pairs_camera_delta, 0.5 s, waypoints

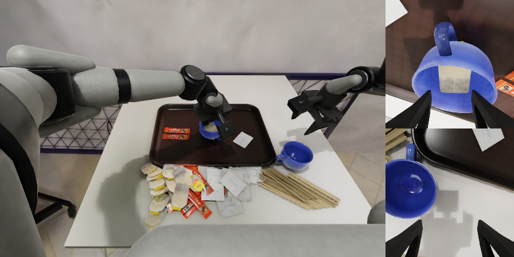R 331 -13 580, -22 63 75, -31 -77 56, 61. L 64 -26 662, 4 44 90, -92 38 -14, 45. Base. Camera 526, 0 -70 -72

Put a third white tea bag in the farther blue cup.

R: position x=+0 y=+0 z=+0 rotation rx=-0.1 ry=+0.0 rz=+0.0 | L: position x=-7 y=-12 z=-41 rotation rx=-1.0 ry=+1.1 rz=+2.5 grip=+2 | base forward=+0 left=+0 turn_left=+0.0
